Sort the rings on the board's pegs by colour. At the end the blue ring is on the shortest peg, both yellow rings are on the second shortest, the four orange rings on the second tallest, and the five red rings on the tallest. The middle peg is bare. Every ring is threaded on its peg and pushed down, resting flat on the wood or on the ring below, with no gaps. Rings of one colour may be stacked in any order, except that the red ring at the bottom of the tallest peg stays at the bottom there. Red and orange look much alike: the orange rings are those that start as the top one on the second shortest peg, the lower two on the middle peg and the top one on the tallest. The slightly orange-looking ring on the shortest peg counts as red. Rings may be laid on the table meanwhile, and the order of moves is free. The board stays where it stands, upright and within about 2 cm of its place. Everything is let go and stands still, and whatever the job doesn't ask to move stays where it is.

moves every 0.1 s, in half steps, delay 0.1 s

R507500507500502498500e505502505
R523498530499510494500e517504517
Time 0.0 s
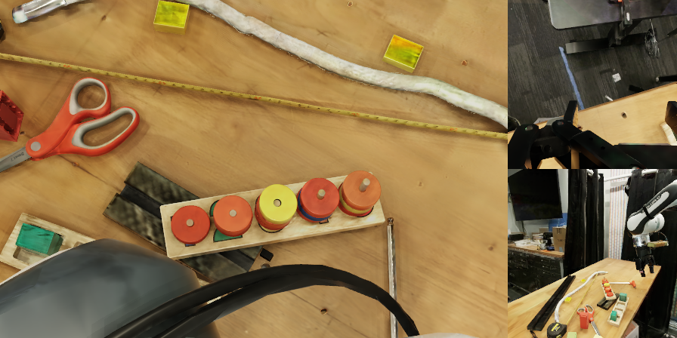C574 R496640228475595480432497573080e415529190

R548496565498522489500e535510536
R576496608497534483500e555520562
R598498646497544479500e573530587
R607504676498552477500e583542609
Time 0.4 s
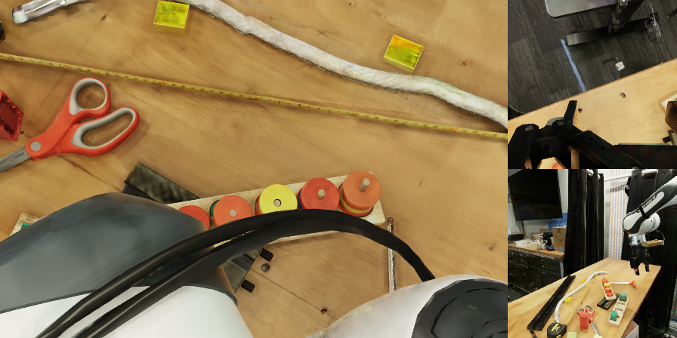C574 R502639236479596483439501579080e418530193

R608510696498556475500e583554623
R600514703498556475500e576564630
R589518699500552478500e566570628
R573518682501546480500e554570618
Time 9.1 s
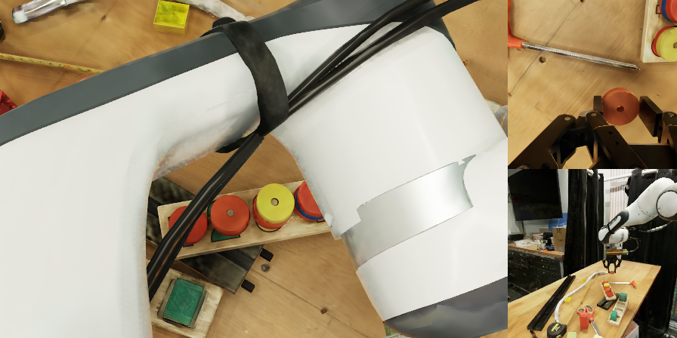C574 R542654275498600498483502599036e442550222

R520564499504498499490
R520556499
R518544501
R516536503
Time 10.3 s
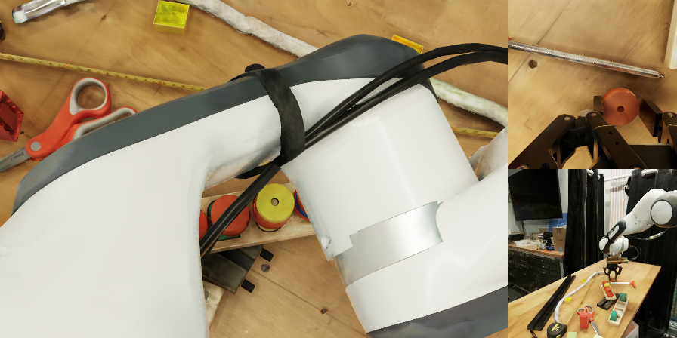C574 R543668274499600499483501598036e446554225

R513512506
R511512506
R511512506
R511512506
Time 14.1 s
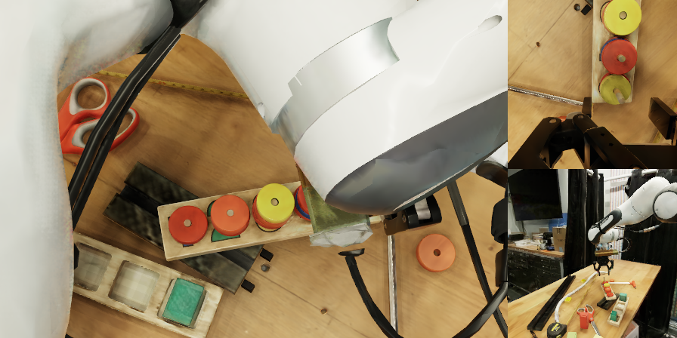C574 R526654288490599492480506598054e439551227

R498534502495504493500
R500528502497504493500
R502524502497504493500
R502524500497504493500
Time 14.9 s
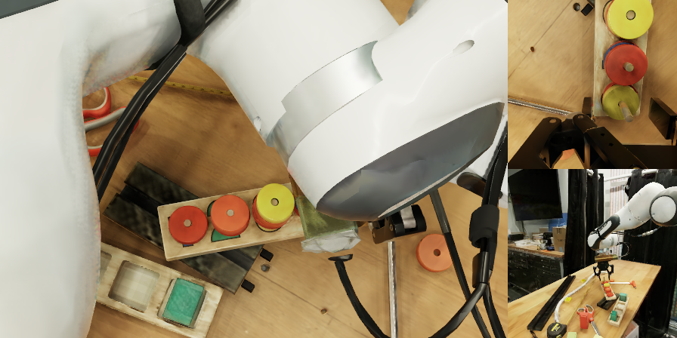C574 R525662288490599490480507598054e440553229

R502510502499504494500
R504508503499504494500
R504506503499504494500
R504506503499504494500
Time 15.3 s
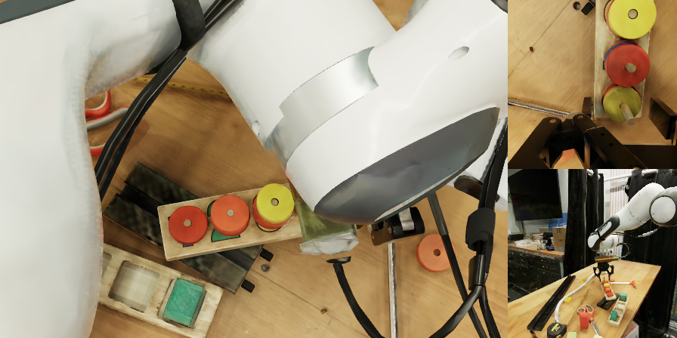C574 R525662288490599491480507598054e440553229

R502506502499502494500
R500504500
hold
hold
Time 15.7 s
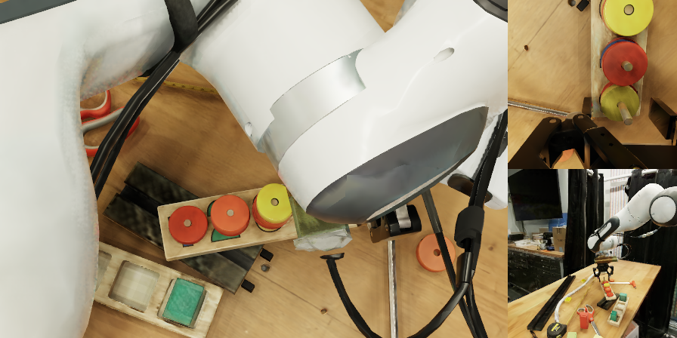C574 R526663288492599491482508598054e440553229

R501496496
R501496496
R498496498
R498496498
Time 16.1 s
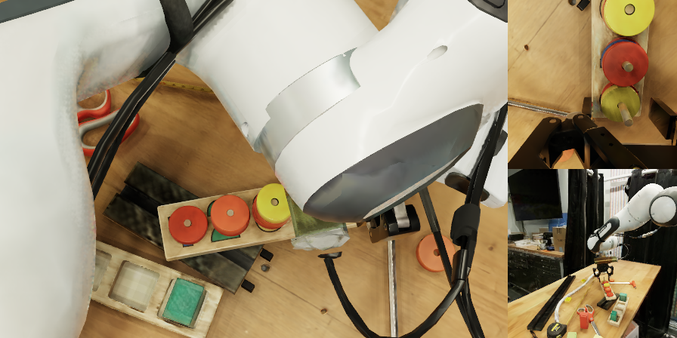C574 R526664288493599490482508598054e440553229

R498496498
R498496498
hold
hold
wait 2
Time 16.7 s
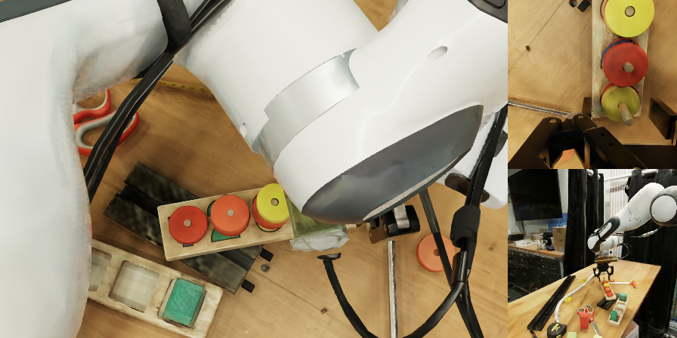C574 R525663288493599490482508598054e439553229

hold
hold
R498500502
R495500503500496502500
R495500503
R495500503
R495500503
R495500503
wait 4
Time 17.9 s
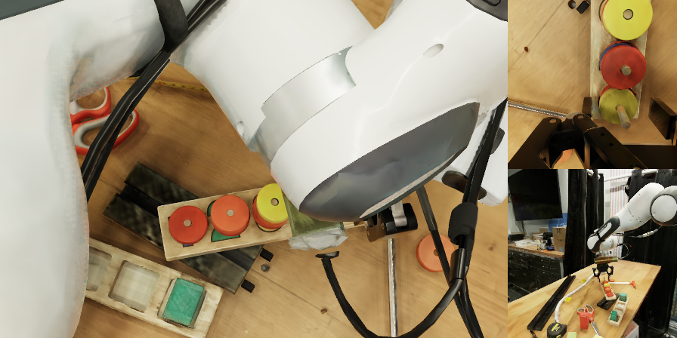C574 R525663288493599490481508598054e439553229

hold
hold
hold
hold
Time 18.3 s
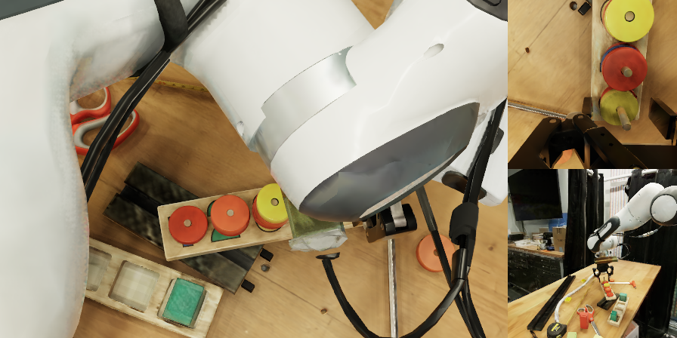C574 R525663288492599490480508598054e439553229

hold
R500498500500500500469
R498500498500500500469
R498500498500500500471
R498500498500500500480
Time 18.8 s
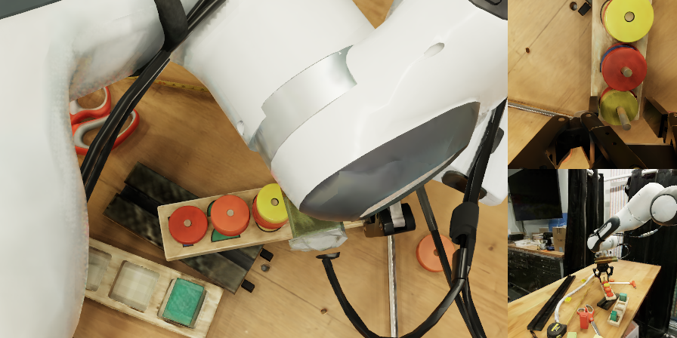C574 R525663288492599490480508598040e439552229

R498500498500500500487
R498500498500500500487
R498500498500500500487
hold
R498496498498500500490
R500492498498500502490
R500484500
R504476503
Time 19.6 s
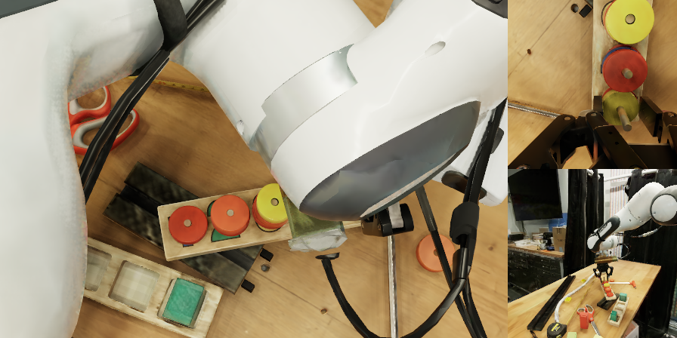C574 R524663288492599489480509598036e439552229

R506468503
R508462503
R508460503
R508460503
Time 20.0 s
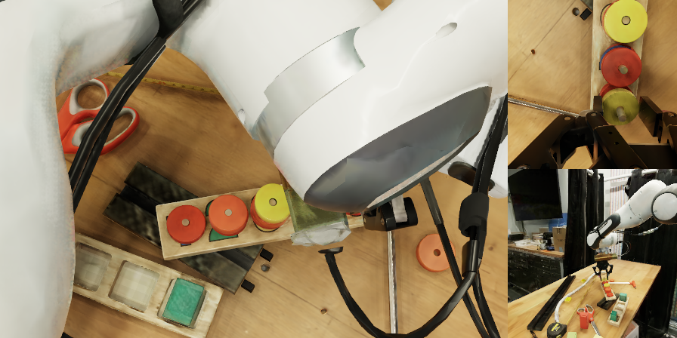C574 R524658288491599489479509597036e439551228

R510462504
R510462504
R510464504
R509464506
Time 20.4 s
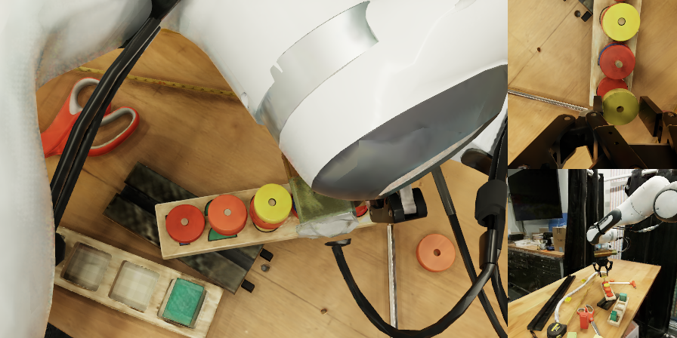C574 R524652289491599490479508597036e438550227

R509464506
R509464506
R523468506501504496490
R537472508505504493490
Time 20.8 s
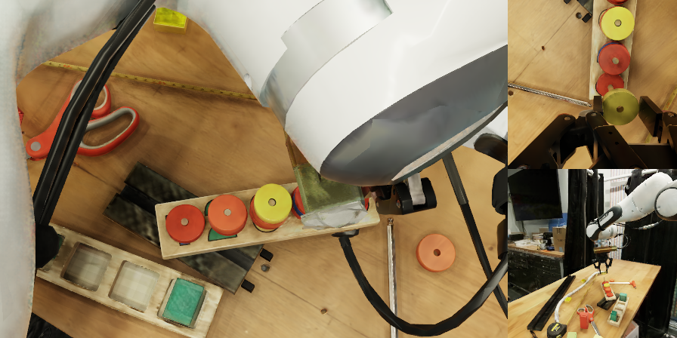C574 R525647289491599490478508597036e438549226

R560498506508506489490
R576524506512506488490
R578556509514506488490
R573584512514504490490
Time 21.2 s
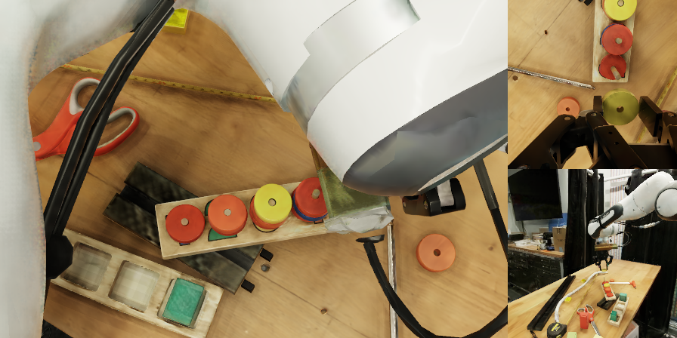C574 R531645289495600493481506598036e439550226

R560592516513502494490
R542592517511502496490
R529582519509502497490
R519570519509502497490
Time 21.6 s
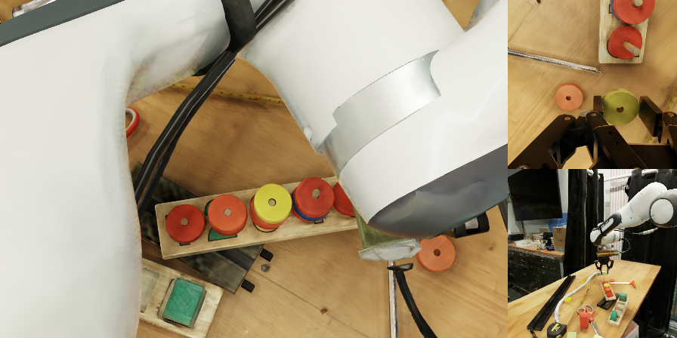C574 R539656288498600496482503598036e443554228

R515558521509502497490
R513548518507502497490
R512540514506502499490
R510536514506502499490
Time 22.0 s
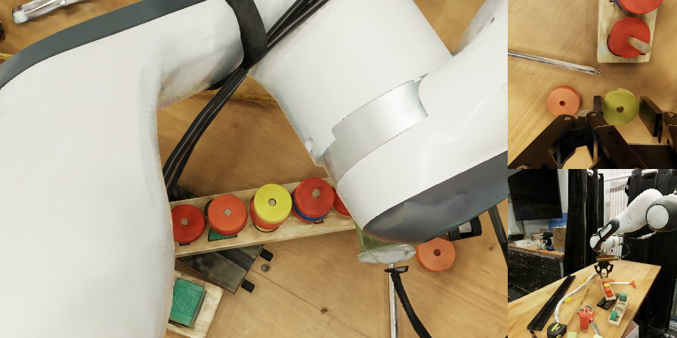C574 R540663289499600497482503598036e445557229

R510534514508502499490
R510534514508500499490
R508536513506500499490
R508534511506502499490
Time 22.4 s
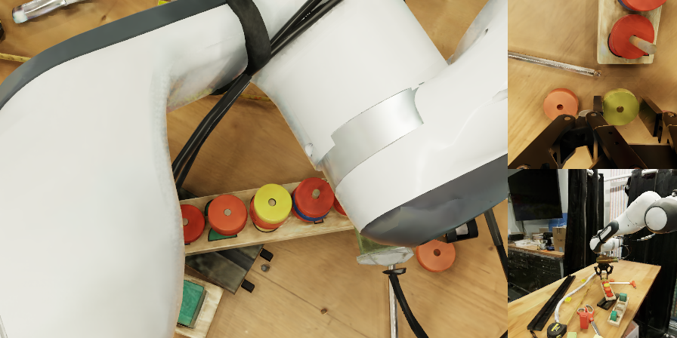C574 R540666289499600497482503598036e445558230

R508530513506502499490
R508524513506502499490
R508518513506502499490
R508516513506502499490
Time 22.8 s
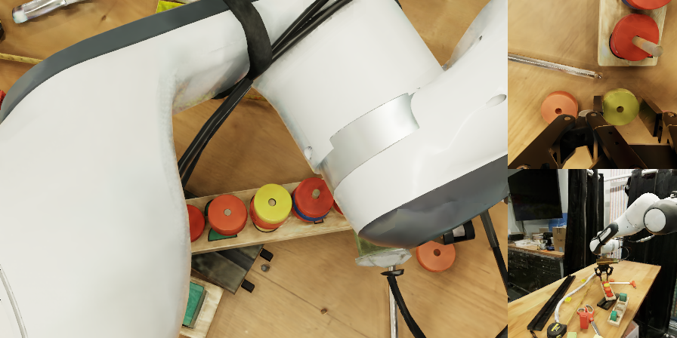C574 R540668289499600497481503598036e446559231

R508514513508502499490
R508514513508502499490
R507514509
R505512505
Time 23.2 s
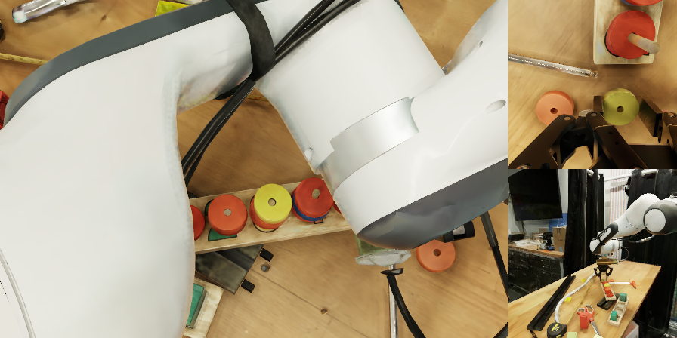C574 R541669290499600499482501598036e446560231

R502506502
hold
hold
hold
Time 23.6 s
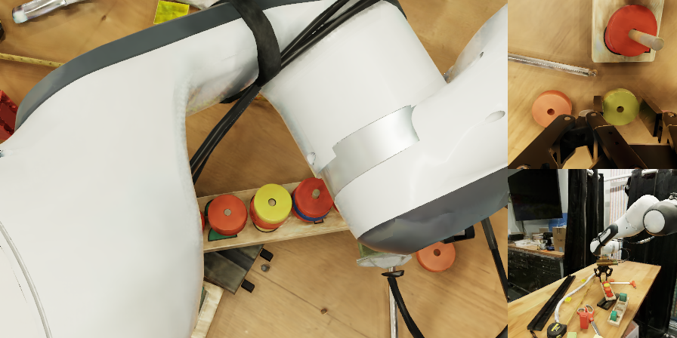C574 R541670291499600500482500598036e447560231

hold
R500498500498500500518
R500498500498500500518
R500498500498500500518
R500498500498500500511
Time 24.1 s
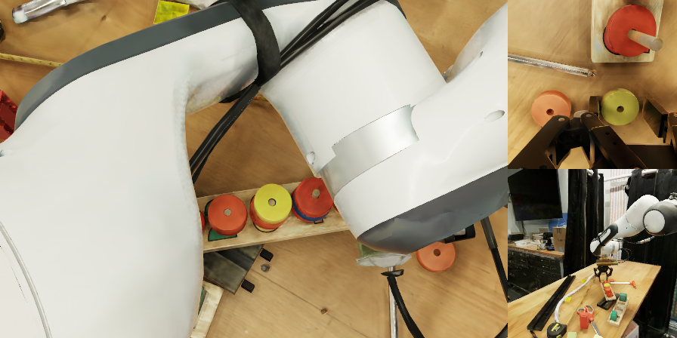C574 R541670291499600500482500598047e447560231

R500490498
R500480498
R488462498
R475444494
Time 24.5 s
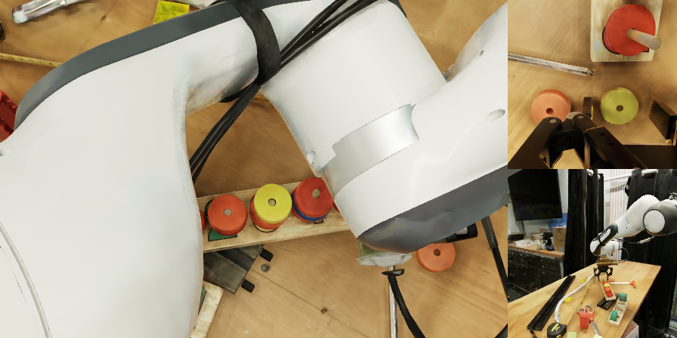C574 R541670291499600500482500598054e447560231

R443440487495500503500
R416440478493500505500
R410450471491502505500
R401460463489502504500
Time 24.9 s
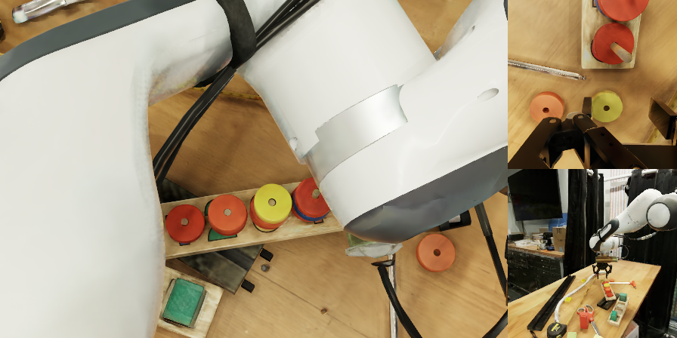C574 R538664293499600502481498598054e444556229

R395466458489504504500
R390470456487504504500
R413476459489504502500
R413476461490504500500
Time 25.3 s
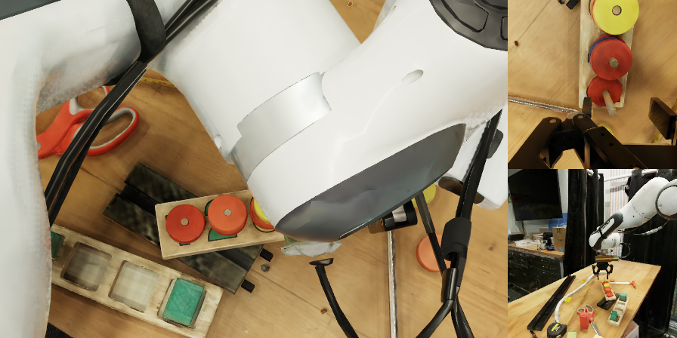C574 R523659291496600498479501598054e436548225

R409478461492504501500
R401478459492504501500
R421482465492506499500
R419482464492506499500
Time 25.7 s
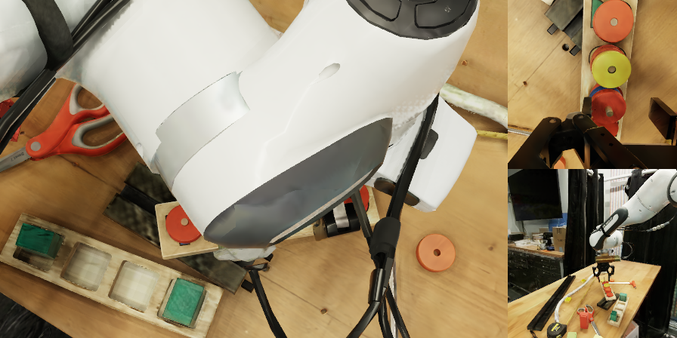C574 R511657288494600495479503598054e430543222

R417486464494504499500
R407488462494504499500
R426488468494504497500
R430494470494504497500
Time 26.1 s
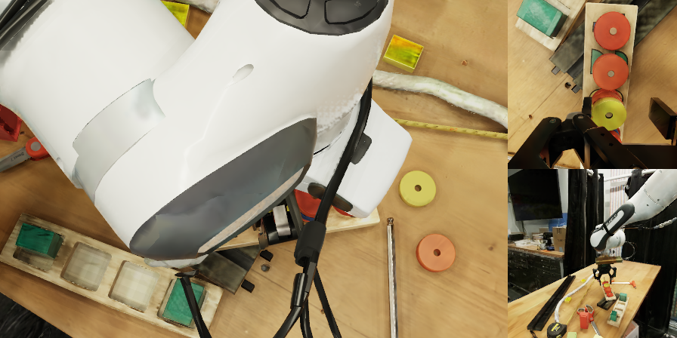C574 R500656286492599493479505598054e425538217

R436500471494504497500
R440506472496504497500
R445506475496504497500
R453504476496504497500
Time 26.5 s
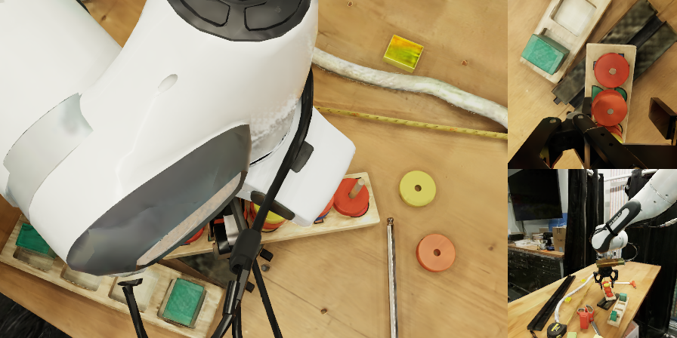C574 R491657284491599491478507597054e422536214

R465498480496504497500
R477502482497506495500
R486506486499506496500
R492510487499504496500
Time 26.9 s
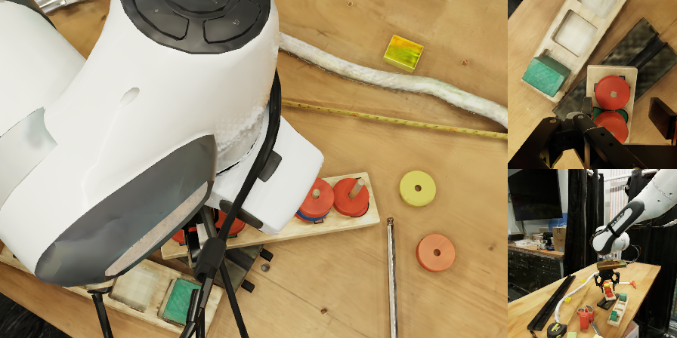C574 R486659282491599490478507597054e420535212

R494514487499504496500
R494514489499504496500
R495514491499504496500
R495510493
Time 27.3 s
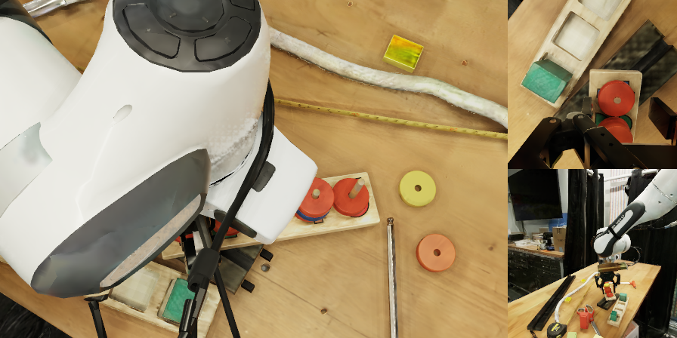C574 R485661281491599491479507597054e420535212

R497506493
R499502496
R499502496
R499500496
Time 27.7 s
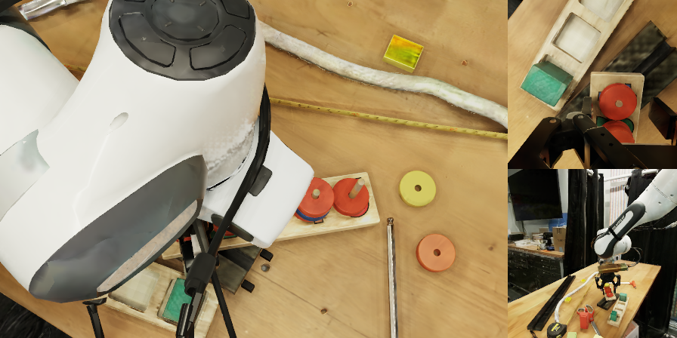C574 R485662281491599491479507597054e420535212

R499500496
R499500496
hold
hold
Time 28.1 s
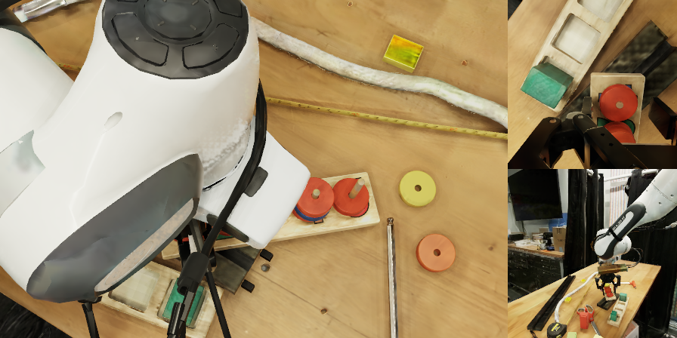C574 R485662281492599490480508598054e420535212

R500496498
R500496498
R500496498
hold
hold
